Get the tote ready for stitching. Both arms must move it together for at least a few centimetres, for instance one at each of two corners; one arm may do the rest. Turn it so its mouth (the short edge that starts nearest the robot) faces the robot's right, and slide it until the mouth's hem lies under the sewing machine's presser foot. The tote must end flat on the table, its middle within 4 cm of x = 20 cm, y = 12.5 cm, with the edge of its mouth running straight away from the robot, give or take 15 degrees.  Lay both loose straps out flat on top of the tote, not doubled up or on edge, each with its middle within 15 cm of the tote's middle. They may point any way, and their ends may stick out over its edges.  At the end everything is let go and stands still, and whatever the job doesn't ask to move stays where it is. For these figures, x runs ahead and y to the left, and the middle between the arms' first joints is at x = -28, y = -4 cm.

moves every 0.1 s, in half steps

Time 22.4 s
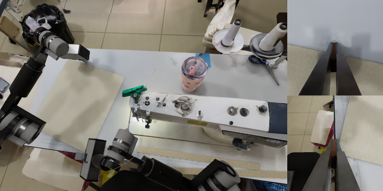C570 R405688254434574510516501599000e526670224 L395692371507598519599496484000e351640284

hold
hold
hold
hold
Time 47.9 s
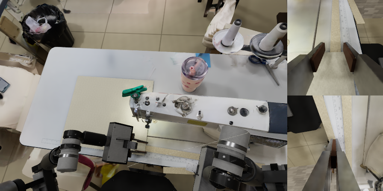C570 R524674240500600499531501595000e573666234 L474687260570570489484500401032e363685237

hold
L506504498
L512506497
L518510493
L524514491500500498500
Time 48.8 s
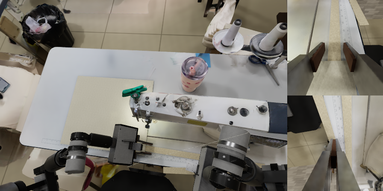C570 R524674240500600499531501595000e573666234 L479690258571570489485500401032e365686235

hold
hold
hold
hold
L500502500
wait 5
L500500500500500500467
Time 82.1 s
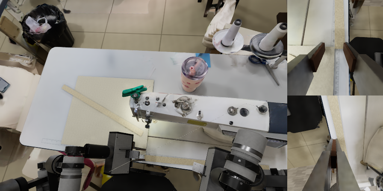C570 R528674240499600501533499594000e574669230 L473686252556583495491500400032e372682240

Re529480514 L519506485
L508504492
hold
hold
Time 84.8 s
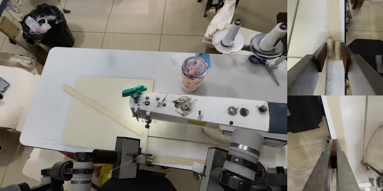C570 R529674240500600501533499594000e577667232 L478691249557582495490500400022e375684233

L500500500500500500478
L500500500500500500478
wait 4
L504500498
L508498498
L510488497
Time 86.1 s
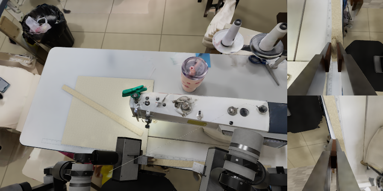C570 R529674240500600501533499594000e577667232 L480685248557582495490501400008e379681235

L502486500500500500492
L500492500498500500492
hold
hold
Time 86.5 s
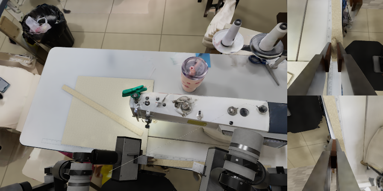C570 R529674240500600501533499594000e577667232 L480683248557582494490500400008e380681235

hold
hold
L487498511500502500492
L471496525500506500492
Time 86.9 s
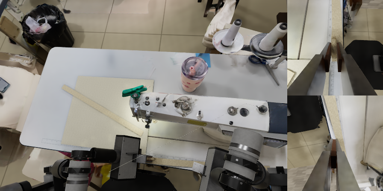C570 R529674240500600501533499594000e577667232 L478683250557582493489500401008e378680237

L441492549500510498492
L416488570500514498492
L400490575500514498492e413490562
L394490573500512498492e403488559
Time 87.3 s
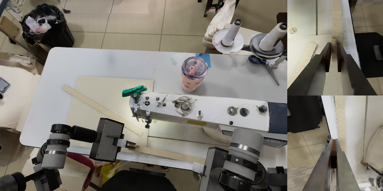C570 R529674240500600501533499594000e577667232 L459681264557581487478499402008e363679247

L385496564502508500492
L381500556502506500492
L381502554500506500492
L381502552500506500492
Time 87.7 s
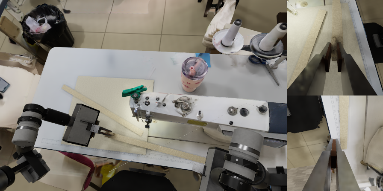C570 R529674240500600501533499594000e577667232 L433681276556581483472500404008e342678253

L379502552500506500492
L377502554502504500492
L379502552502504500492e394470507
L379502552500506502492e402466503
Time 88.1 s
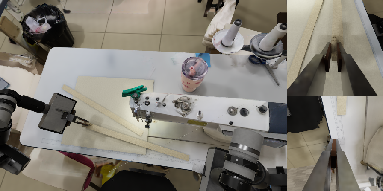C570 R529674240500600501533499594000e577667232 L407681287555581481467500406008e317672256

L377502552500506502492
L381500552500504500492
L379502554500504500492
L381502552500506500492
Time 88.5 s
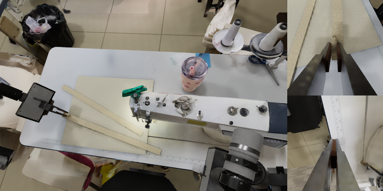C570 R529674240500600501533499594000e577667232 L380681299554581478462500407008e301664255

L392506547500506502492
L404512541
L441514527e484494493
L469518512e498506494
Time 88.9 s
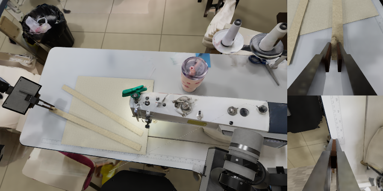C570 R529674240500600501533499594000e577667232 L363684306553581477461500408008e293660255

L486516505
L492510504
L496504502
hold
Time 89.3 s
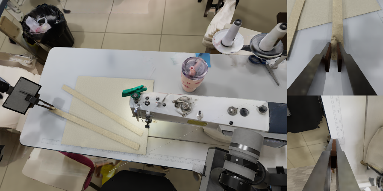C570 R529674240500600501533499594000e577667232 L362686307553581477461500408008e293660254

hold
hold
R500500500500500500533 L500500500500502498525
R500500500500500500533 L500500500500502498525
R500500500500500500515 L500500500500500500511
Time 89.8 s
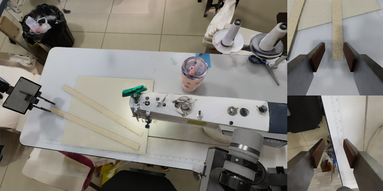C570 R529674240500600501533499594033e577667232 L362686307554581477460500408032e293660254

hold
hold
hold
hold
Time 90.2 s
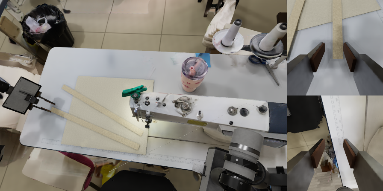C570 R529674240500600501533499594033e577667232 L362686307554581477460500408032e293660254

hold
L496480502
L490458503
L467434522503490514500
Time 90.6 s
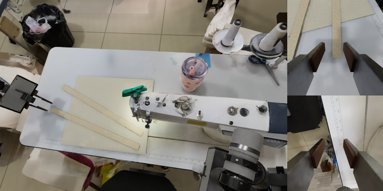C570 R529674240500600501533499594033e577666232 L359679308552582478462499408032e292657256

Re520486509 L448418539505480528500
Re523482511 L450428542507482526500
L456444538507486522500
L471462525503490516500
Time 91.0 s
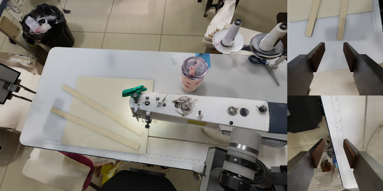C570 R529674240500600501533499594033e579665233 L349666315538591486474497404032e289645264

L483476513501492510500
L492490506
Re514488507
Re512490507
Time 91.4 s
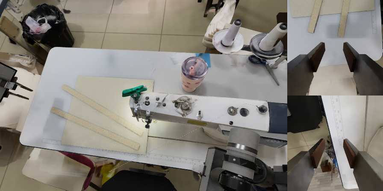C570 R528674240499600501533499594033e581664234 L347664316535593488476496403032e289643266

hold
hold
hold
hold
hold
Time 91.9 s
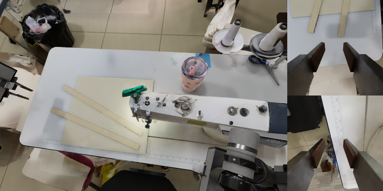C570 R529674240500600501533499594033e581664234 L347664316535593488476496403032e289643266

hold
hold
hold
hold
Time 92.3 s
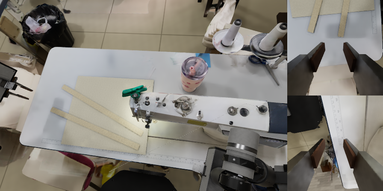C570 R529674240500600501533499594033e581664234 L347664316535593488476496403032e289643266

hold
hold
hold
hold
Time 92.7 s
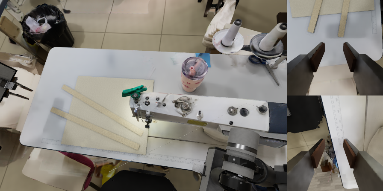C570 R529674240500600501533499594033e581664234 L347664316535593488476496403032e289643266

done
